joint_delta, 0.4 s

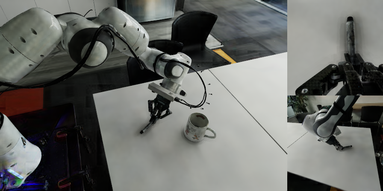R joints 15 64 -3 -72 -9 99 -16, 551 67 17, -55 -33 -77, -51 86 0, 15. Camera 308 -440 766, 25 65 -72, 94 -34 1

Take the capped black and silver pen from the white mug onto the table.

R501497498495503501500490
